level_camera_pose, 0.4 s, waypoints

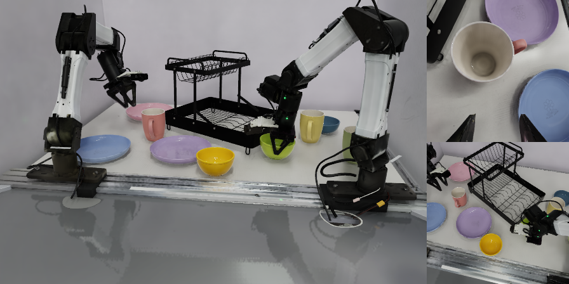R 193 453 1030, -14 98 15, -12 13 -98, 4. L -297 371 1257, 45 84 -31, -33 -16 -93, 49. Camera 498, 0 38 92, 100 0 0
R548613508486598515488513402004 L426593564545584469467484407049

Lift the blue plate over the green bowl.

R548602507487598514487512402000 L408601561529588463496462407034
